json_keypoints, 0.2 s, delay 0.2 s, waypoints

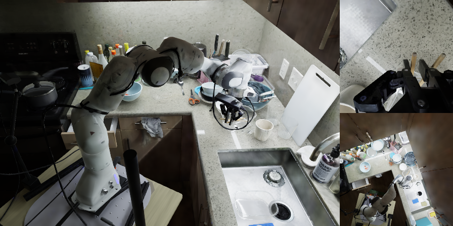R 538 -424 108, -11 4 -99, 28 96 0, 23. Camera -475 -581 919, 71 35 -61, 45 -89 0
{"arm": {"points": [551.3, -427.9, 227.6, 531.9, -444.4, 108.4, 544.1, -402.9, 108.5]}}

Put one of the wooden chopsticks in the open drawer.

{"arm": {"points": [552.8, -432.4, 224.0, 538.6, -438.9, 104.6, 544.1, -419.7, 104.5]}}
